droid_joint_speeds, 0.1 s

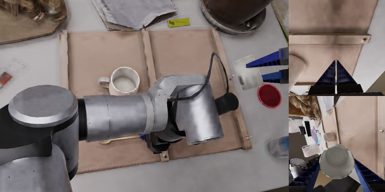R joints -19 -46 -7 -91 -95 90 -72, 366 -219 206, 20 75 -63, -13 -61 -78, 85. L joints -62 24 -77 -96 53 93 91, 261 58 36, 0 16 -99, -100 -2 -1, 6. Camera 163 186 700, 30 -21 -93, -14 -97 18

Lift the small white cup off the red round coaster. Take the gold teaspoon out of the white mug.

[0.06, -0.03, 0.10, -0.04, -0.30, -0.26, 0.04, 0.37, 0.02, -0.02, -0.03, 0.05, -0.02, -0.04, 0.01, 1.00]
